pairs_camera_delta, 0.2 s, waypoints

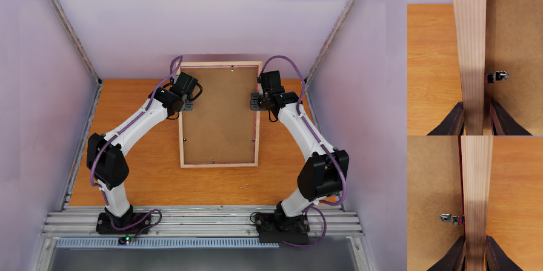R 224 -139 936, -2 -17 99, 100 -2 2, 15. L -93 -138 930, -3 -19 98, 100 -1 3, 23. Camera 967, 1 -51 -86

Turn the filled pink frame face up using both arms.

R: position x=-5 y=-37 z=-33 rotation rx=+9.8 ry=+0.5 rz=+0.7 grip=-15 | L: position x=-6 y=-36 z=-30 rotation rx=+9.6 ry=+0.7 rz=+0.9 grip=-23
